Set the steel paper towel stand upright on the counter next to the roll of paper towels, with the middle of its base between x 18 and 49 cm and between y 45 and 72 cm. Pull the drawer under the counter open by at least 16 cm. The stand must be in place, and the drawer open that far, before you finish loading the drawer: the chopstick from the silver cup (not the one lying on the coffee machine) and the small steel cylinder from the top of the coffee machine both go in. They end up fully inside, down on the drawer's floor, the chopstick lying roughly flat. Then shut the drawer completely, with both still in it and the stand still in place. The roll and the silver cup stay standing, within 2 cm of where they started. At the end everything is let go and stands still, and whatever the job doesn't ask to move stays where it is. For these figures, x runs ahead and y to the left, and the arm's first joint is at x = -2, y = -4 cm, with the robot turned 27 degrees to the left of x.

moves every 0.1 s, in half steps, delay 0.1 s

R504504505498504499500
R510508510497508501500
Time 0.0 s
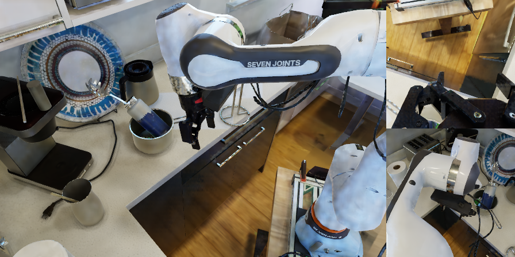C545 R509632372522597486451499413088e607567345

R526518523493522501495
R538526534490534501495
R552534546486550504491
R564540550483562507495
R570542551480568507491
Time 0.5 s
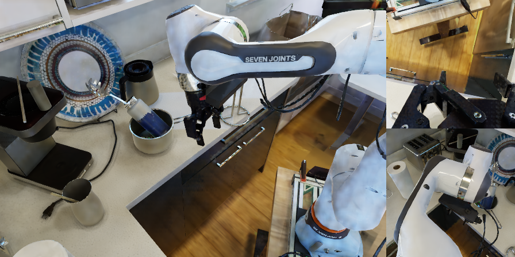C545 R514637378521596479438496422080e609567346

R574542549480572507495
R573542546480572507490
R570542542480572507495
R568542543482572508490
R565542544482574508495
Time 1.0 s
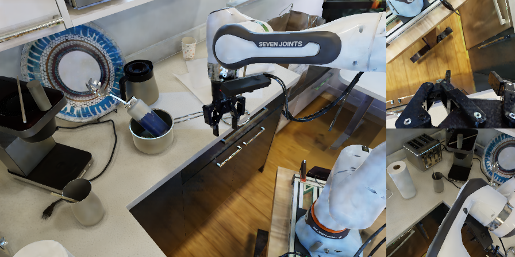C545 R527646391506592462412487455067e617567345

R566542547482574508491
R567542548480572507495
R571544554482572508490
R573546559483572507494
R576550566485570508489
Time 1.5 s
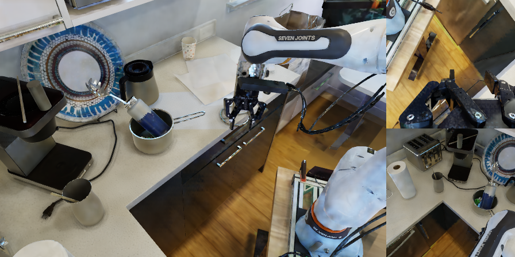C545 R541656403485587454402482498053e622568342

R578552571484568509493
R582554580485564510491
R587558588488562509500
R590562598490558510500
R593568607491552509500
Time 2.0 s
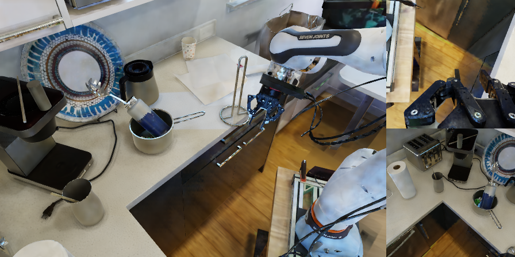C545 R559666419463583458410479538040e624568343

R596570613494544511500
R599574619499536511500
R601574629503526511500
R604574636507520508500
R606576641510516507500
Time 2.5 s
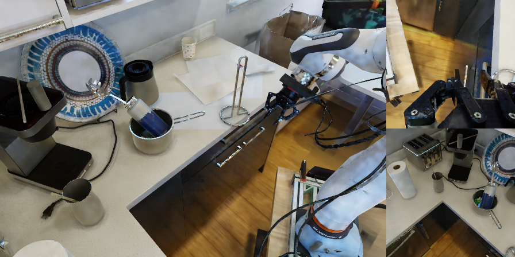C545 R578679438447579468425474561040e618568354

R607578644510512507500
R604584644514510512495
R601586641517508516495
R579586627526504528500
R560586616535502537500
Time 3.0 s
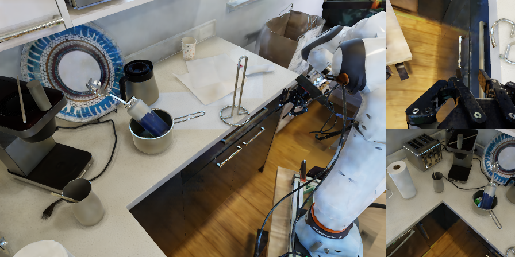C545 R597693461439577483435462566035e607574378

R534578598543500543500
R518572585547498548500
R501562573549496552500
R494554567551496553500
R489548562553498553500
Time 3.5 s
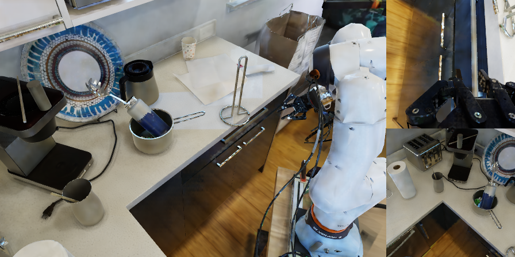C545 R603707476420560503450431552035e606587399

R487546559555498554500
R488540552550498550500
R489534546547498543500
R493522539537498533500
R493510535527498526500
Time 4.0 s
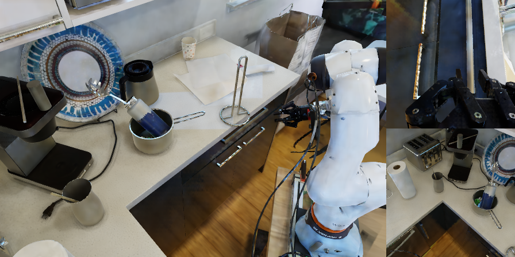C545 R600717482407532516473408529035e614602412

R496498529518498517500
R498488524514498512500
R500484521510500507500
R502484517508500506500
R503484515507502508500
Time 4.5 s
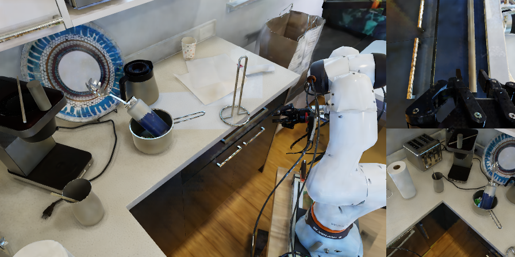C545 R599719484405525516479405522035e617608416

R502486513507502508500
R503490511505502507500
R503496506
hold
hold
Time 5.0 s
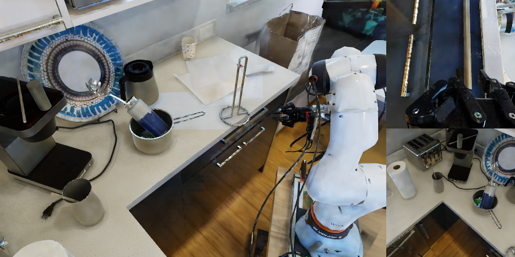C545 R599717486404521518482403519035e619609416

hold
hold
hold
R491498500
R481498501
R460498503
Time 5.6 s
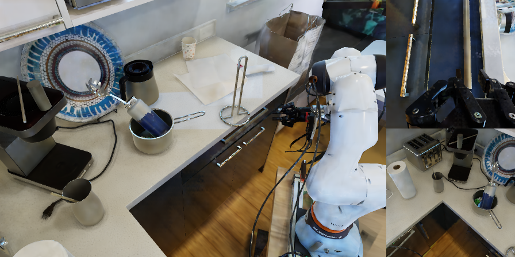C545 R599717486404520518483403519035e618609417

R442500507
R430506508
R426514508498500495500
R439516504497502494500
R454516500497504494500
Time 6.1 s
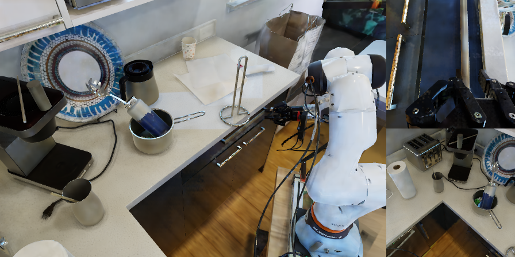C545 R588717489403518517485403517035e615609417

R476512498497504494500
R491508495497504494500
R498506495497504494500
R500506496497504494500
R500506496497504494500
R500506496497504494500
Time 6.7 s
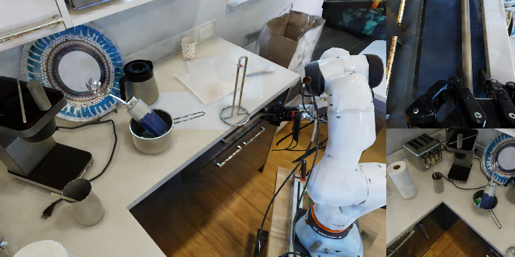C545 R584718489403518516485403517035e613609417

R498504495497504494500
R498498495498504495500
R497494496
R499492497
R501494498
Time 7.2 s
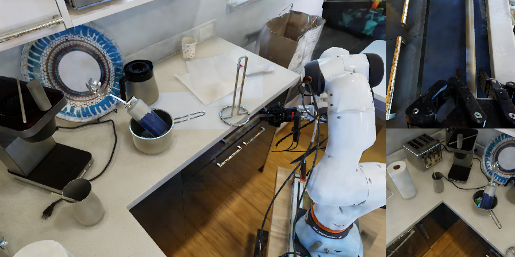C545 R584719489404521518482403519035e612608417

hold
hold
hold
hold
hold
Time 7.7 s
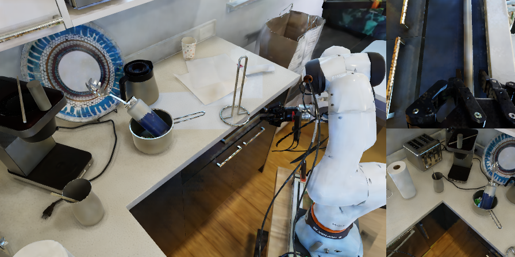C545 R584718488404522519482403519035e612607416

hold
R499502502499498502465
R499502502499498502465
R501502503499498502468
R501502503499498502478
R501502503499498502484
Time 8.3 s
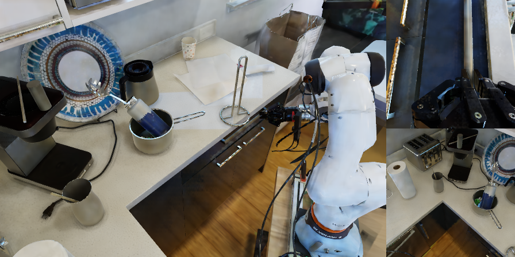C545 R584719488404522518482403519016e612607416

R501502503499498502484
R501502503499498502484
hold
hold
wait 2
R508502493
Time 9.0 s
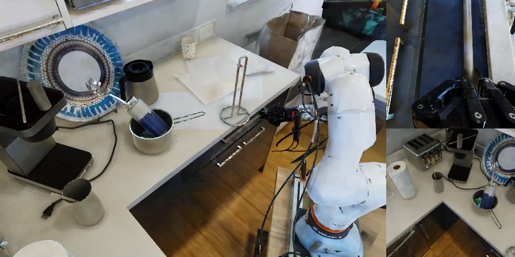C545 R584719488404521518483403519016e612608416

R518502483
R544502456
R569502430
R597502400
R617502379
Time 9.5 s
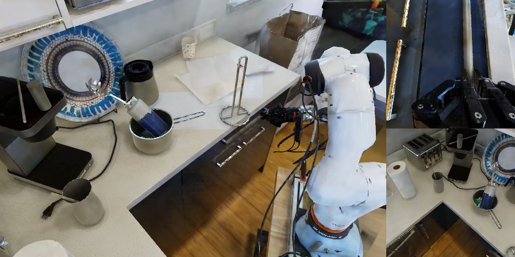C545 R586719486403520517483403519016e613608416

R627502369
R629502365503504495490
R623502373503506495490
R616502381504506493490
R592502404504506493490
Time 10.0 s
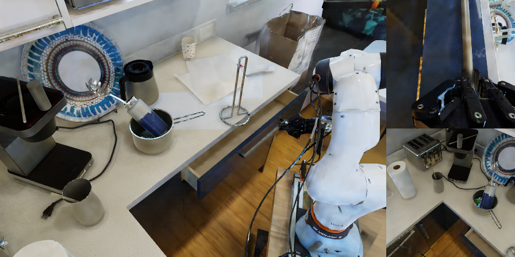C545 R605719466403519515485403520016e621606415

R574500426504506493490
R553500447504506493490
R539500462504504493490
R533500468504504493490
R533500468504504493490
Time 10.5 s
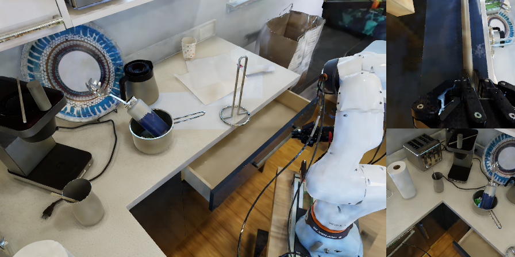C545 R616719455403519516485403520016e627606413

R534500466504504493490
R538500464504504493490
R534500466504504493490
R529500472504504493490
R524500477504504493490
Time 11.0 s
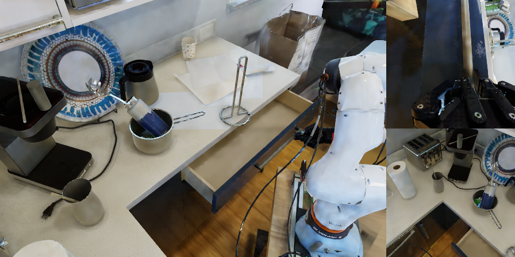C545 R618719452403519516484403520016e628606413

R521500482506504494490
R518500483506504494490
R518500483506504494490
R518500483506504494490
R518500483506504494490
R518500483506504494522
R518500483506504494522
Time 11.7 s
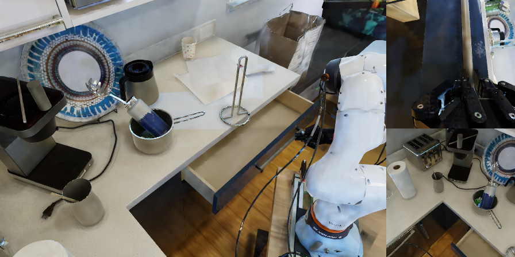C545 R618719452403519516484403521016e628606413

R518500483506504494522
R511498483505502496513
R501496485504500497505
R492494489
R489492494
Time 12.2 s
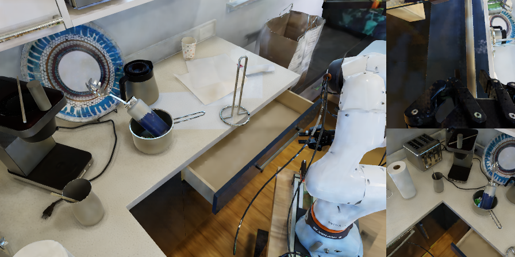C545 R622720450404521518483404520038e630605412

R489492499
R490494501
R495496502
R497500501
hold
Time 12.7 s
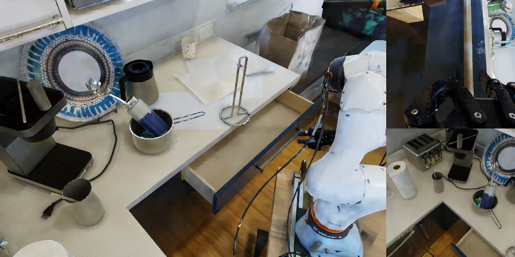C545 R621718450404521518482403519038e629603411

R512500499
R524496502
R540472501501500498500
R558450502502500496500
R548404499506502492500
R532366499509502491500
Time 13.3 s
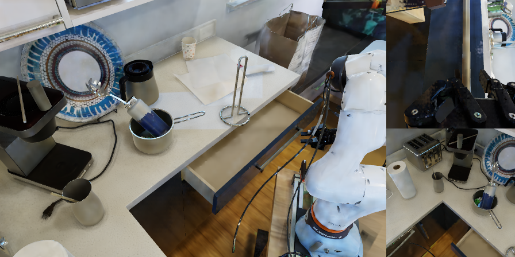C545 R625716449404523518480404517038e629600408

R507330495510502490505
R487310491511502488505
R471304491511502488507
R458304493513500489500
R449308498515496492508
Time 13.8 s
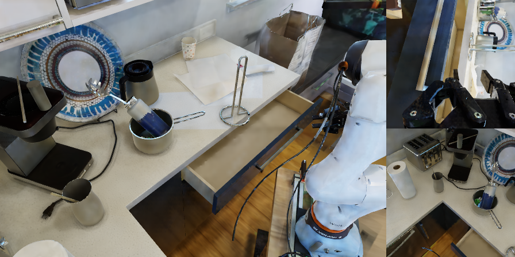C545 R627688448406530518471405508045e625582389

R444312499516494495505
R436318502516490495509
R433324502516488495505
R424334498516486483509
R419344495517488473505
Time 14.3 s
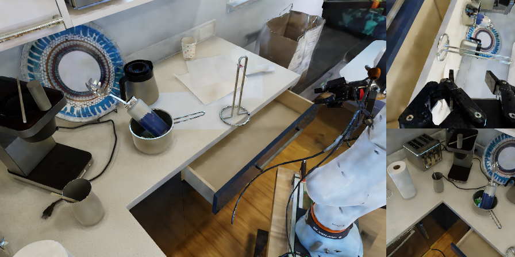C545 R617654449407533515466406493057e622569357

R415360486517490459505
R415372477517494452500
R420390471518498446500
R425408466518500441500
R431426468516504441500
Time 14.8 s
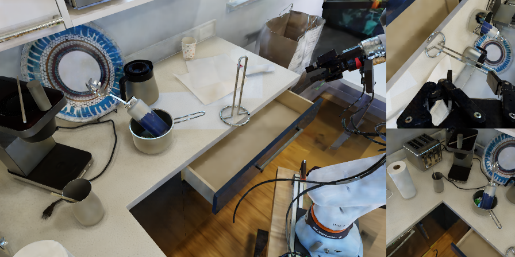C545 R602630447420558514441423477063e620570326

R436438468514504440500
R436448475513506439500
R435452481511506438500
R426454494509504437500
R418452508506504438500
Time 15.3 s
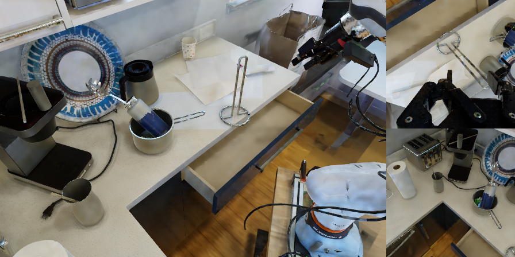C545 R588617442450584523415459468063e614576308

R401452536502502442500
R386454559497500446500
R377468590488498459500
R370480619480496469500
R383494625473498479500
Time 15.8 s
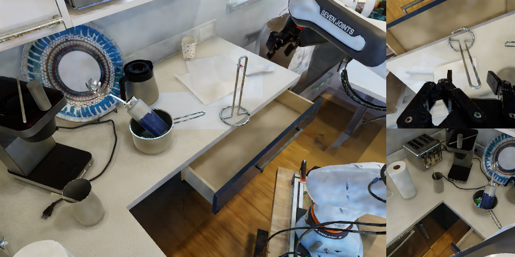C545 R568608445485594530406496465063e607575312

R395500623469498486500
R422502599471500491500
R443498576475502496500
R467498548480504499500
R482496525484504500500
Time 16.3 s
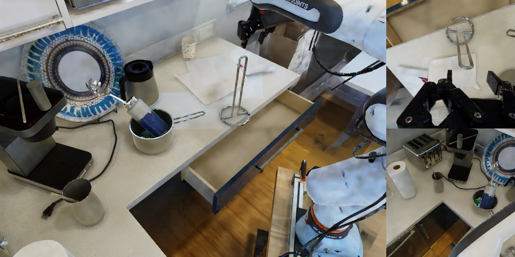C545 R551608462493597523408503462063e602568337

R493498510487504500500
R496500503487504500500
R496504503487504500500
R496506503487504500500
R494506506488504501500
